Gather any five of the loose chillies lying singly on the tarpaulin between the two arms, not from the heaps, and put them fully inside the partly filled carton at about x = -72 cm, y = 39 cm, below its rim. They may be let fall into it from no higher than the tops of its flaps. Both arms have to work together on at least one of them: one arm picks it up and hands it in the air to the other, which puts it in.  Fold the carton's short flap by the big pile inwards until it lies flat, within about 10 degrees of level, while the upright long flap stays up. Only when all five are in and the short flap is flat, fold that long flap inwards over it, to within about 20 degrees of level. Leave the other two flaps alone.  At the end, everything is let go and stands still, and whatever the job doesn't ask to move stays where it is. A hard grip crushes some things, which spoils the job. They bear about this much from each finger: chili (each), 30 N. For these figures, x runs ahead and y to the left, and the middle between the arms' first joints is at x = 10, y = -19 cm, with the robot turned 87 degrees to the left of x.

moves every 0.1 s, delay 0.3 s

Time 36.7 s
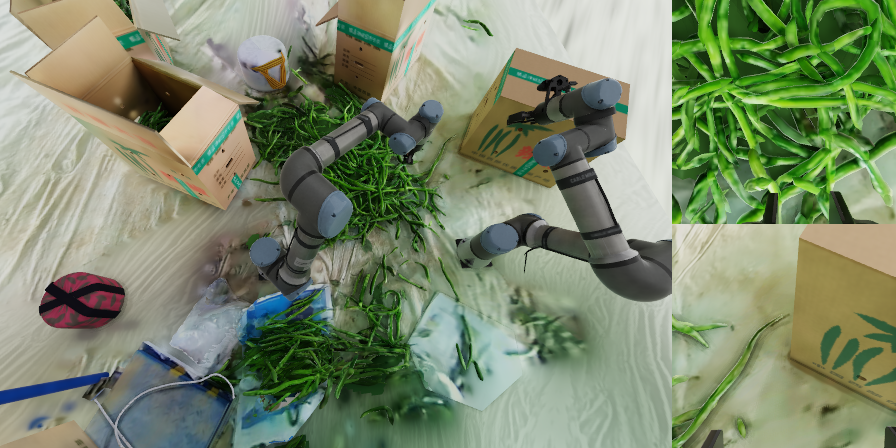C568 R677697433498587549600499505088 L586747417500599510520490597032

L544535371496512500500
L531527401497509500500
L530532377496512501500
L525535362496513501500
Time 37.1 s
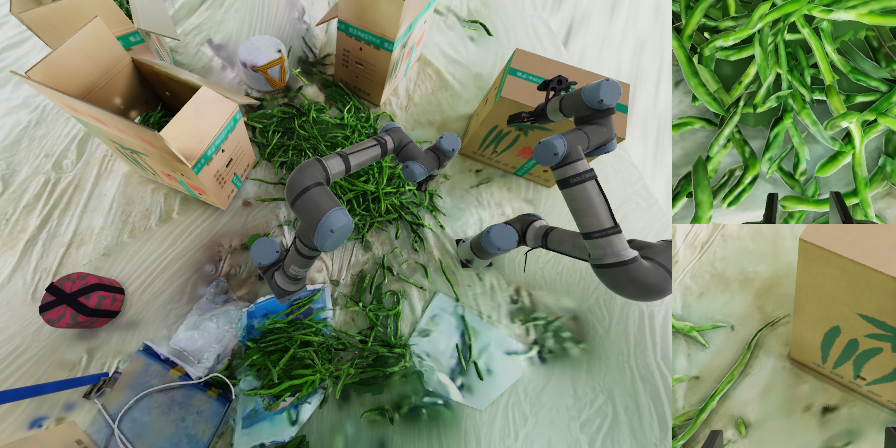C568 R677697433498587549600499505088 L599755389501600507529492595032

L518529386496511501500
L513531377496511501500
L506530379497511501500
L501530379497511501500
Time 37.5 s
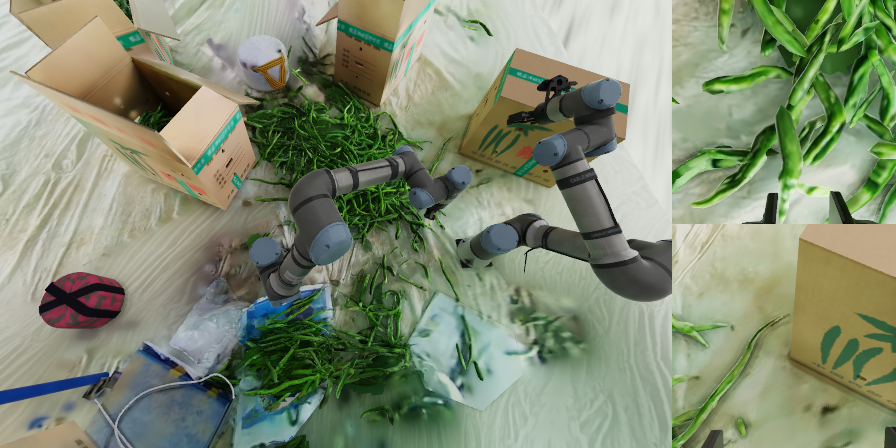C568 R677697433498587549600499505088 L606763359501600504539495592032

L496528387497510502500
L494524405497509502500
L493518429498507501500
L495511454499504501500
